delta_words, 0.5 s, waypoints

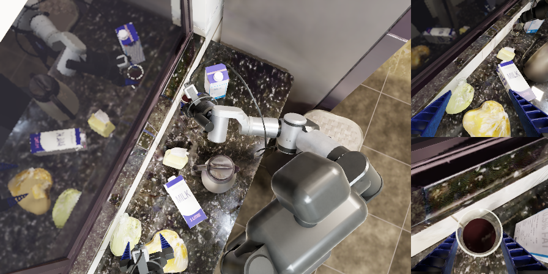R -59 1446 519, -45 65 61, 81 2 58, 65. L -188 1256 -41, -23 59 77, 97 4 25, 103. Camera 1541, 1 97 24, 100 -1 0

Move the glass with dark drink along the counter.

R left 1 down 9 away 4 tipaway 1 close 41
